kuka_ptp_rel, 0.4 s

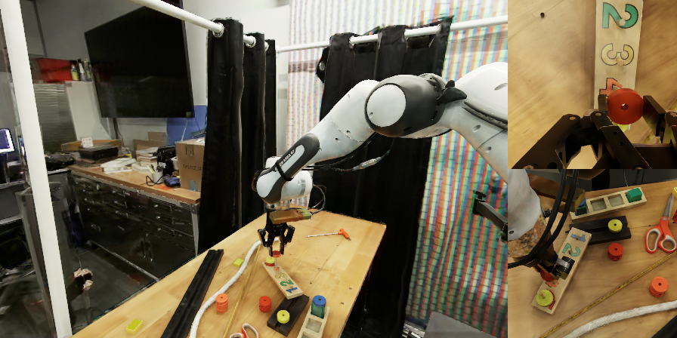R joints -18 44 7 -93 -1 133 12, 657 -115 89, -7 9 -99, 41 91 6, 35. Camera 138 476 597, 70 -67 -24, -69 -72 -3

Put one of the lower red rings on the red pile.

PTP_REL {A1 1.31, A2 -4.68, A3 0.58, A4 -6.86, A5 -0.25, A6 2.98, A7 2.08}
GRIP(0.0)
